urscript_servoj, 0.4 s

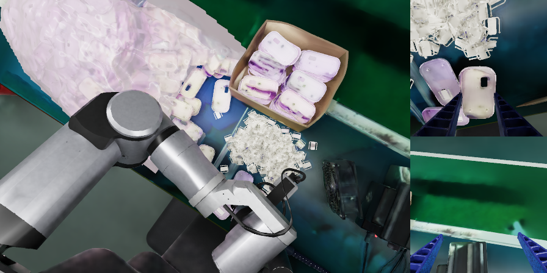R joints 1 -48 -13 -127 -50 60 -85, 442 -322 244, 80 20 -57, 26 -97 2, 103. L joints -60 16 -79 -104 51 91 0, 176 -35 39, 0 0 -100, -18 -98 0, 46. Camera 318 46 754, -10 17 -98, 57 -80 -19
servoj([0.0139, -0.8434, -0.2292, -2.2244, -0.8703, 1.0536, -1.4797]) # right
rq_move(0) # right
servoj([-1.0477, 0.2873, -1.3781, -1.8184, 0.8976, 1.5826, -0.0046]) # left
rq_move(140) # left

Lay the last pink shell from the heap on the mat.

servoj([-1.0640, 0.2242, -1.4316, -1.7604, 0.8943, 1.5395, -0.0636]) # left
rq_move(158) # left
